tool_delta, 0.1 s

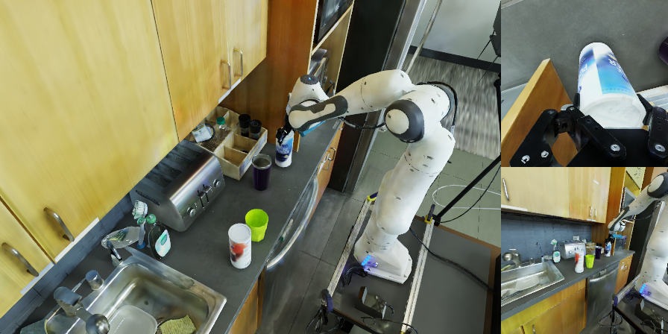R 155 995 1150, -18 97 18, -72 0 -69, 70. Camera 1282, 0 72 70, 100 0 0

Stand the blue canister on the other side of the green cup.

R497501467500500501459
